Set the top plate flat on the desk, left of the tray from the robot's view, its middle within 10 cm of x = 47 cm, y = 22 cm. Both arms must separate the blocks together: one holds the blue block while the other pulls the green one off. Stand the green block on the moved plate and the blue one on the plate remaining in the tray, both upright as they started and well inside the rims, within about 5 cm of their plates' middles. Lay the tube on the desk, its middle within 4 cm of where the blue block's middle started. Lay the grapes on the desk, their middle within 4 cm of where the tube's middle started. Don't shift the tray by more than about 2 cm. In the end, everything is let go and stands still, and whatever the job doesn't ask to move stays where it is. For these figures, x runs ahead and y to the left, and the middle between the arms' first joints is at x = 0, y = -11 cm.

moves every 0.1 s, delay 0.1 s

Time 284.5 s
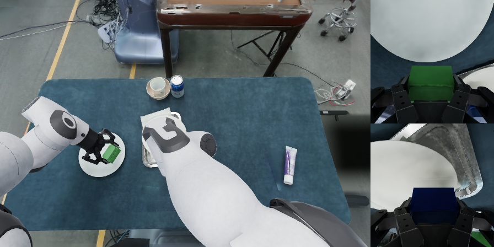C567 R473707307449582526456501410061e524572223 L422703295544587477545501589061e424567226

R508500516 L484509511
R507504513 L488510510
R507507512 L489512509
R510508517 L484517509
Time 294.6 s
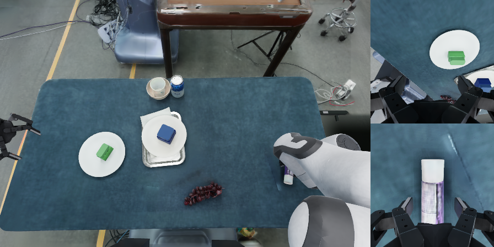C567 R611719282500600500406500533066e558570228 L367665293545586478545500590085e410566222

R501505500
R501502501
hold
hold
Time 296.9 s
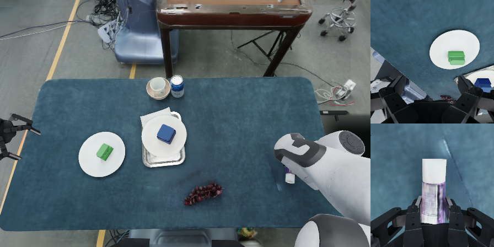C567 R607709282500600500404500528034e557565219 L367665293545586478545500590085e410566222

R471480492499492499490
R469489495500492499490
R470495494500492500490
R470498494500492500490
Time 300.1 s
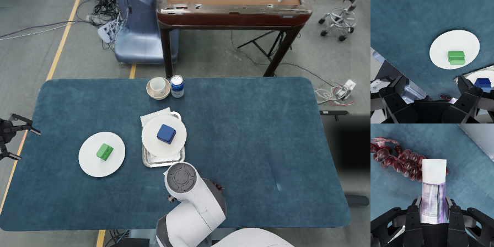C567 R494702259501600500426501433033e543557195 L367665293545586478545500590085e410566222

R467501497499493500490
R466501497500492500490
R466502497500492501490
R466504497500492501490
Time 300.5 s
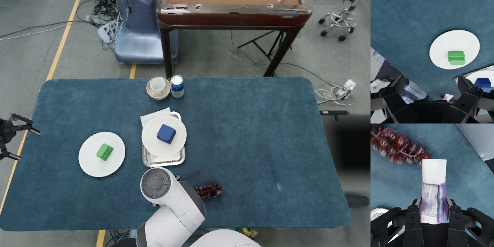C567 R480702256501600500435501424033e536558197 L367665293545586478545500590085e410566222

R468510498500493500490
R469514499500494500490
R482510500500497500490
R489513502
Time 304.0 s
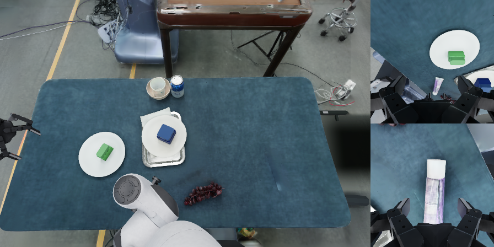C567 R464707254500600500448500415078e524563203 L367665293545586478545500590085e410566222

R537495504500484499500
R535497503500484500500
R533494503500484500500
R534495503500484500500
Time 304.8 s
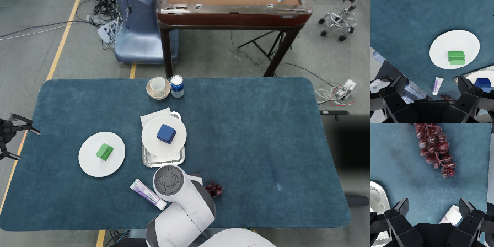C567 R491702258501600500495500400080e541557195 L367665293545586478545500590085e410566222

R534496498500484501500
R534496496500484500500
R520498496501491500500
R517498496501493500500
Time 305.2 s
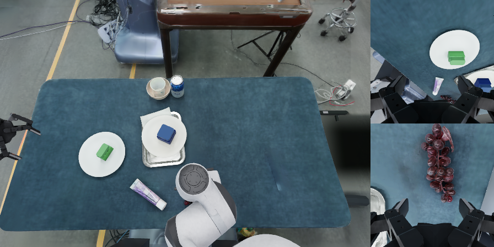C567 R504701258500600500517500401080e548556191 L367665293545586478545500590085e410566222

R518500496500490500500
R523499495500491500500
R514498497500495500500
R508502497
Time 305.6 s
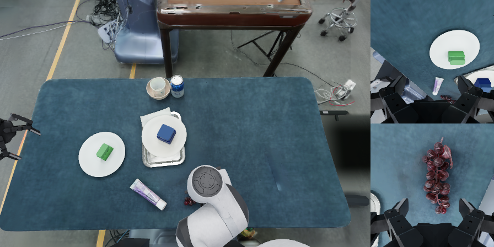C567 R511701257500600500528500404080e552555189 L367665293545586478545500590085e410566222

R508505498500498500500
R510506499
R509504498500498500500
R507504498
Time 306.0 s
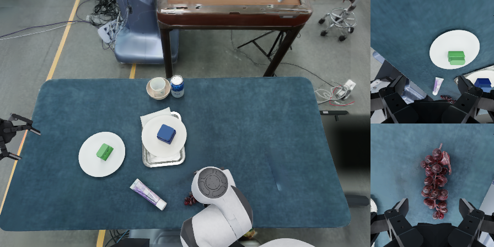C567 R514703257500600500531500405080e552555189 L367665293545586478545500590085e410566222

R506504499
R507504499500499500500
R506503499
R504501499
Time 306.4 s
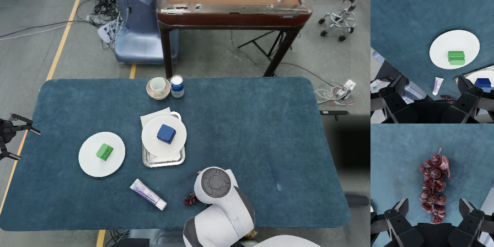C567 R516705257500600500532500405080e551555191 L367665293545586478545500590085e410566222

R502500498
hold
hold
hold
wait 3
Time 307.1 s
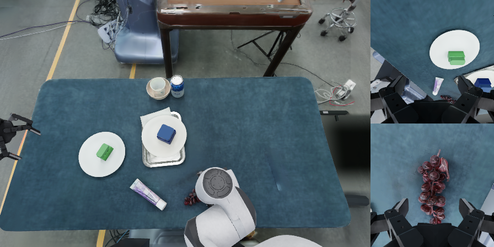C567 R517705256500600500533500405080e551556191 L367665293545586478545500590085e410566222

R499511500
R498520500
R497525501
R498513502
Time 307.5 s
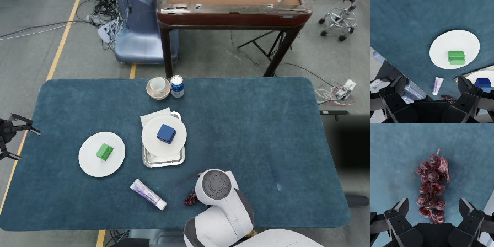C567 R517710256500600500532500405080e548556195 L367665293545586478545500590085e410566222

R498507502
R499508501
R499512500
R498511501
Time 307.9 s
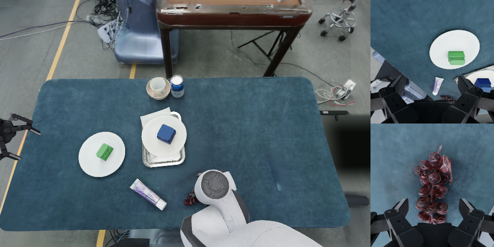C567 R516714256500600500532500405080e543558200 L367665293545586478545500590085e410566222

R498507501
R498507501
R499508501
R499508501
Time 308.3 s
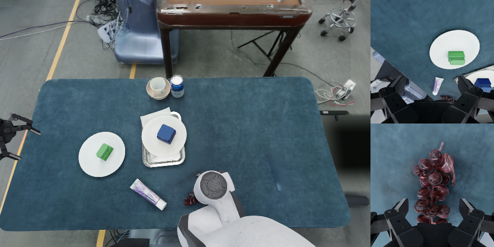C567 R516717256500600500532500405080e539559203 L367665293545586478545500590085e410566222

R500504501
hold
hold
hold
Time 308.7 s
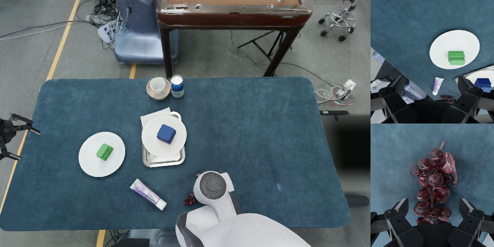C567 R516719256500600500532500405080e537560205 L367665293545586478545500590085e410566222

R499501500500500500460
R499501500500500500460
R500501500500500500460
R501500501500500500460
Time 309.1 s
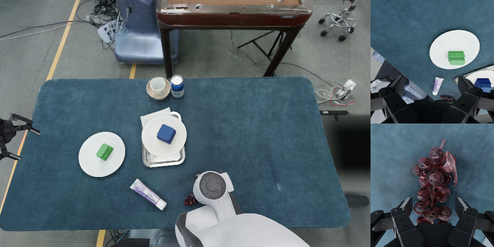C567 R516719256500600500532500405063e537560205 L367665293545586478545500590085e410566222

R500500500500500500460
R500500500500500500460
R500500500500500500460
R500500500500500500460
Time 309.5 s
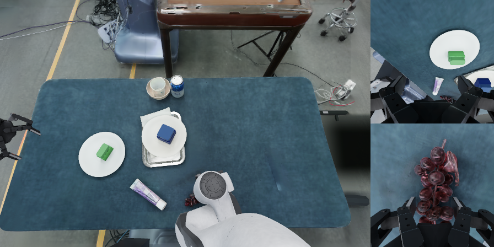C567 R516719256500600500532500405056e538560204 L367665293545586478545500590085e410566222

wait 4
R509480502
R518460505500502500490
R529463506500503500490
R534483506500502500490
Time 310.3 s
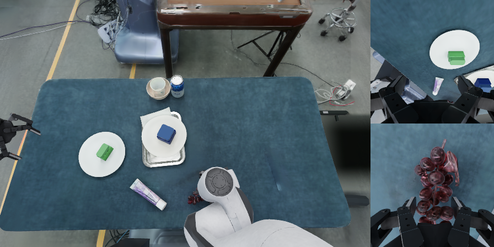C567 R520709258500600501531501405055e546557198 L367665293545586478545500590085e410566222

R534504507499502499490
R532503509500502499490
R532498511500502500490
R534498509
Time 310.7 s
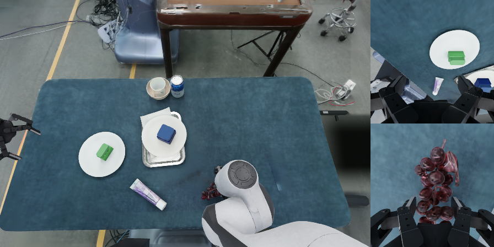C567 R535708262500600500527500404055e554556194 L367665293545586478545500590085e410566222

R533498509500502500490
R533499509
R533500508500502500490
R534500509
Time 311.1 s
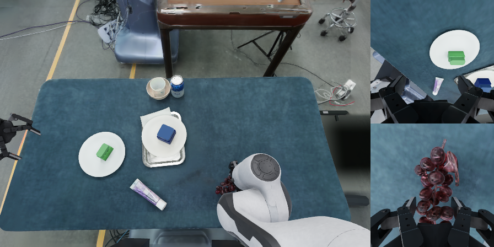C567 R549707266500600500524500403055e556556195 L367665293545586478545500590085e410566222

R533500509500502500490
R533500509
R532500509499502500490
R532499510500503501490
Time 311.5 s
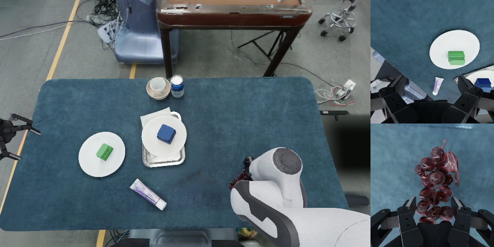C567 R563707270501600500521500402055e557557198 L367665293545586478545500590085e410566222

R533499510
R533500508500502500490
R533501508
R532500510499502500490
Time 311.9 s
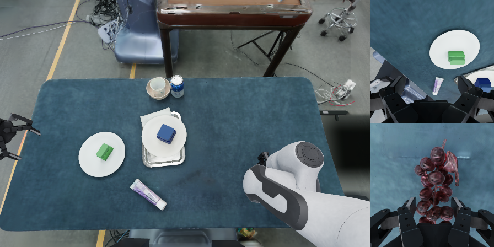C567 R577707274501600501518500402055e557558202 L367665293545586478545500590085e410566222

R533500510
R533499510500502501490
R532500509500503501490
R531500509
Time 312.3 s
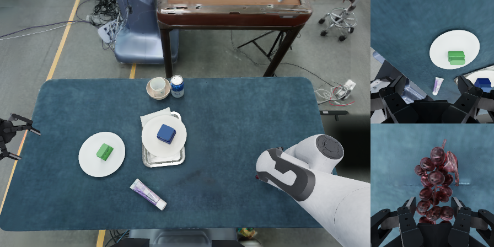C567 R592707278500600500514500401055e555560209 L367665293545586478545500590085e410566222

R531501510500502500490
R532501510
R518501506
R513506505499501501490
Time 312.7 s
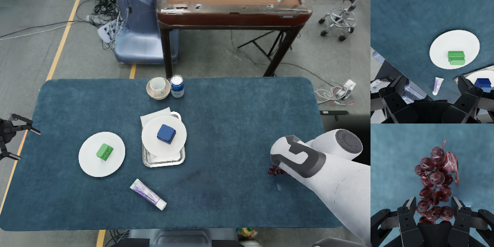C567 R605708282501600500512500401055e556563217 L367665293545586478545500590085e410566222

R511510506
R519512505500501500490
R511506503
R501505503
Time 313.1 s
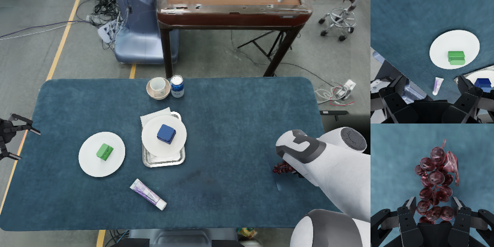C567 R611712284501600499510499401055e556567224 L367665293545586478545500590085e410566222

R499508502
R502511501
R503509501
R501506503
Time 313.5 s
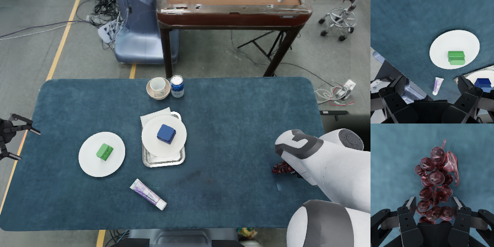C567 R611715284500600499510499401055e557569227 L367665293545586478545500590085e410566222

R501506502
R503507501
R502506501
R501503502
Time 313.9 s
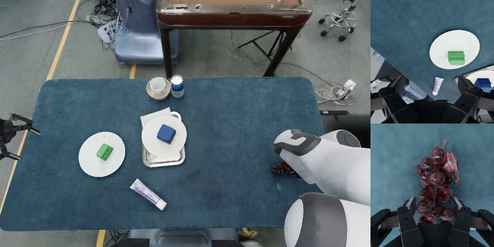C567 R612718284500600500510500401055e557571229 L367665293545586478545500590085e410566222

hold
hold
hold
hold
R500499500500500500530
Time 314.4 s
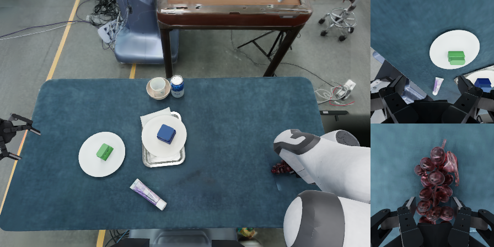C567 R612719285500600500510500401055e558571230 L367665293545586478545500590085e410566222

R500499500500500500530
R500496500500500500530
R500492500500500500522
R499469499500500500514
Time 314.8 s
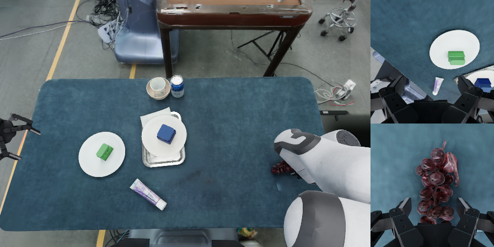C567 R612718285500600500510500401075e558570227 L367665293545586478545500590085e410566222

R498449498500500500505
R497436498
R499440496
R501469497
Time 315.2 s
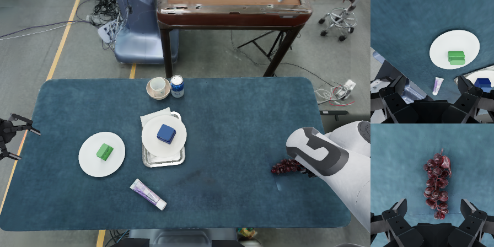C567 R612697285500600502511502401085e558562213 L367665293545586478545500590085e410566222

R499493498
R499507499
R499503501
hold
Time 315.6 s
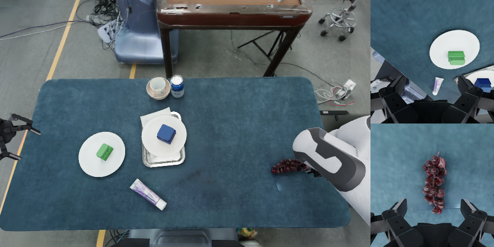C567 R612693285501600500511500401085e560559206 L367665293545586478545500590085e410566222

hold
hold
hold
hold
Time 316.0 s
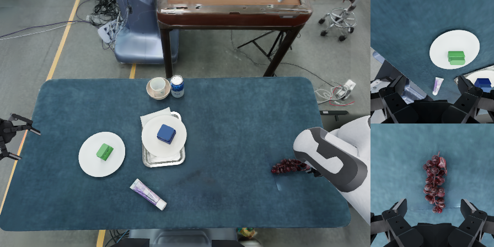C567 R612692285500600501510500401085e560559206 L367665293545586478545500590085e410566222

hold
hold
hold
hold
